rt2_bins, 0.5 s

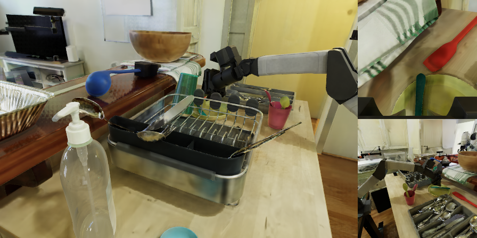R 637 -200 62, 72 -45 -53, -66 -69 -31, 34. Camera 382 619 380, 37 -82 -44, -91 -42 2

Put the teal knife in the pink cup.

0 132 127 122 124 127 131 139
